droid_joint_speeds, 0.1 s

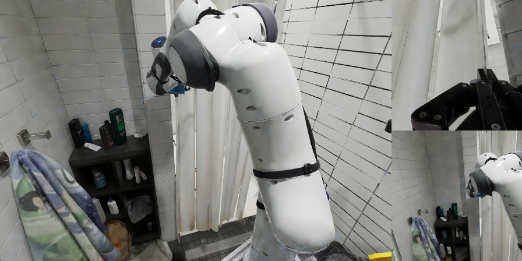R joints 42 23 -55 -106 -9 152 44, 733 -156 345, 45 -44 -77, 69 72 -1, 3. Camera -130 345 654, 71 -52 -47, -59 -81 0

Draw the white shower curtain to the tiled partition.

[-0.02, -0.03, 0.00, -0.01, 0.02, 0.12, -0.08, 0.69]
